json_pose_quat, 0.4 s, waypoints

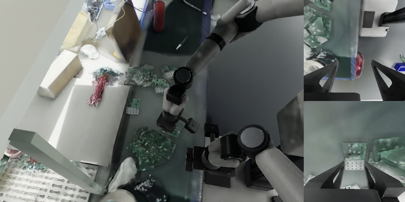R 428 16 28, 0 0 -100, 34 94 0, 53. L 295 192 140, -3 2 -100, -100 -4 3, 89. Camera 435 379 821, 9 -50 -86, -98 -18 0
{"right": {"position": [0.428, 0.016, 0.028], "rotation": [0.002, -0.173, -0.985, 0.002], "gripper": 0.053}, "left": {"position": [0.295, 0.192, 0.140], "rotation": [0.005, 0.720, -0.694, -0.016], "gripper": 0.089}}

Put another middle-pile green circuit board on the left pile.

{"right": {"position": [0.429, 0.017, 0.032], "gripper": 0.066}, "left": {"position": [0.298, 0.191, 0.140]}}
